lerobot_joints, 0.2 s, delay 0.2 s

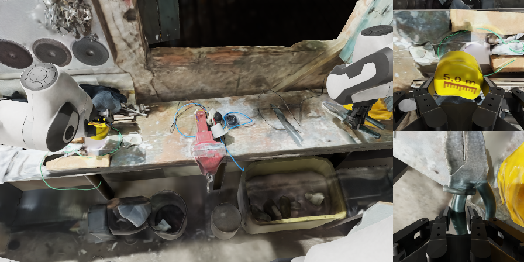R joints -4 13 -19 -131 -24 138 -89, 449 -559 115, -18 -30 -94, 65 -75 11, 26. L joints -13 -3 15 -157 13 172 120, 469 302 132, 31 3 -95, -6 100 1, 69. Camera -6 0 799, 54 -3 -84, -5 -100 0
{"right_j1.pos": -4.3, "right_j2.pos": 13.4, "right_j3.pos": -19.2, "right_j4.pos": -131.1, "right_j5.pos": -23.9, "right_j6.pos": 138.0, "right_j7.pos": -89.2, "right_grip.pos": 30, "left_j1.pos": -13.3, "left_j2.pos": -2.8, "left_j3.pos": 14.6, "left_j4.pos": -156.9, "left_j5.pos": 13.2, "left_j6.pos": 172.0, "left_j7.pos": 120.2, "left_grip.pos": 81}

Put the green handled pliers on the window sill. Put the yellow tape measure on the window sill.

{"right_j1.pos": -4.3, "right_j2.pos": 10.9, "right_j3.pos": -19.2, "right_j4.pos": -132.3, "right_j5.pos": -25.0, "right_j6.pos": 136.7, "right_j7.pos": -90.4, "right_grip.pos": 0, "left_j1.pos": -14.4, "left_j2.pos": -4.7, "left_j3.pos": 15.7, "left_j4.pos": -157.8, "left_j5.pos": 14.1, "left_j6.pos": 171.1, "left_j7.pos": 118.9, "left_grip.pos": 34}
